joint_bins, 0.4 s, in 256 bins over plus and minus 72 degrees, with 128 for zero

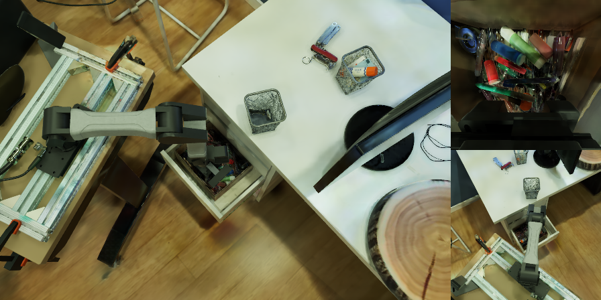R joints 30 188 96 7 -8 50, 250 211 -321, 0 17 -99, -34 -93 -16, 22. Camera 508 -100 1031, -12 26 -96, 90 43 0

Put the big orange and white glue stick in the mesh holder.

121 96 102 114 124 125 0
